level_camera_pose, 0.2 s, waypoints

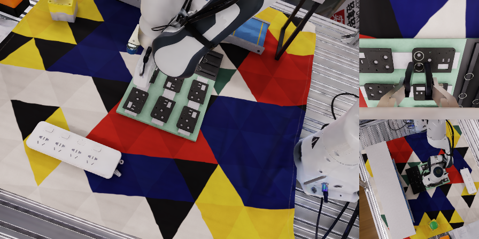R 46 709 511, 0 100 1, 31 0 95, 15. Camera 743, 16 87 46, 98 -18 0
R512677378500600501531500595015

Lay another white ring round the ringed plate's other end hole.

R512677377500600501530499595010
